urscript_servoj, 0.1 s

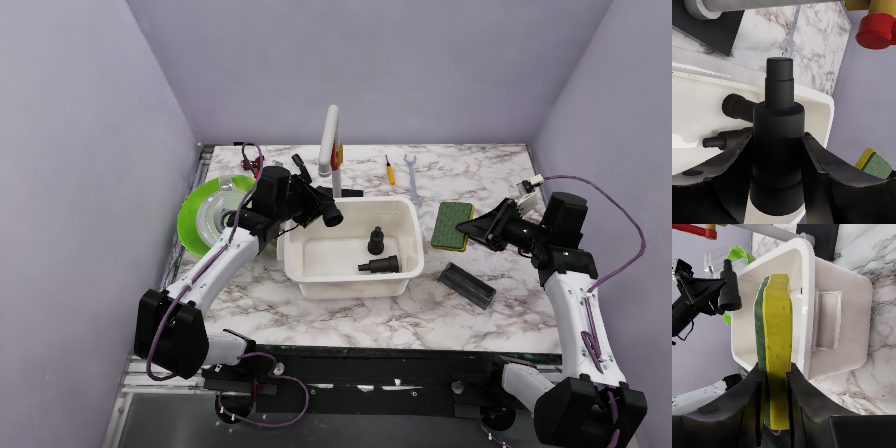R joints -7 63 55 -25 -51 37, 291 -192 269, 61 71 -34, 12 -52 -85, 13. L joints -18 75 57 -15 10 -66, 359 134 224, 74 -40 -53, 29 -52 80, 37. Camera -162 30 974, 53 8 -85, 10 -99 -3
servoj([-0.1304, 1.1056, 0.9528, -0.4307, -0.8887, 0.6411]) # right
rq_move(219) # right
servoj([-0.3082, 1.3099, 1.0024, -0.2564, 0.1776, -1.1498]) # left
rq_move(153) # left

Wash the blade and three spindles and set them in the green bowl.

servoj([-0.1304, 1.1056, 0.9523, -0.4307, -0.8888, 0.6420]) # right
rq_move(255) # right
servoj([-0.4374, 1.1493, 0.8947, -0.2767, 0.0456, -1.2359]) # left
rq_move(255) # left
